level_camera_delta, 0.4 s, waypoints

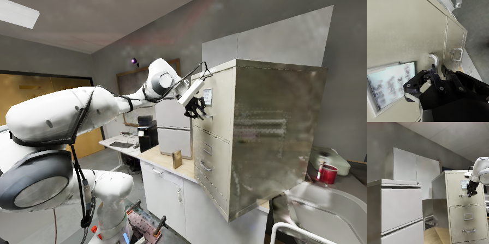R 101 117 619, 63 74 23, -70 67 -25, 26. Camera 651, -1 23 97, 100 5 0

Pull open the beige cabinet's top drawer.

R506507510500496498499
